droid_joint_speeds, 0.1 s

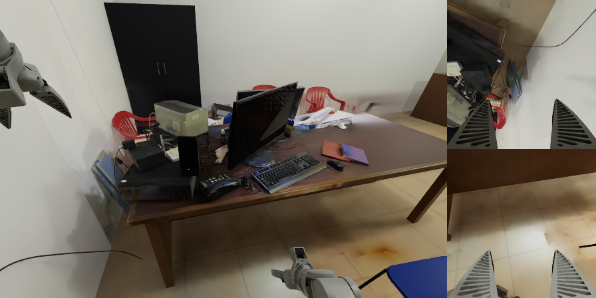R joints -67 -1 0 -102 0 -54 -1, 447 -245 -174, 52 -3 -85, -1 -100 3, 119. L joints -107 -13 -133 -95 -13 -45 15, 528 545 488, 44 34 -83, -60 80 0, 119. Base. Camera 47 27 669, 86 0 -50, 0 -100 0

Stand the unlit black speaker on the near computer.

[0.00, 0.00, 0.00, 0.00, 0.00, 0.00, 0.00, 0.01, 0.00, 0.00, 0.00, 0.00, 0.00, 0.00, 0.00, 0.01, 0.051, 0.002, -0.06]
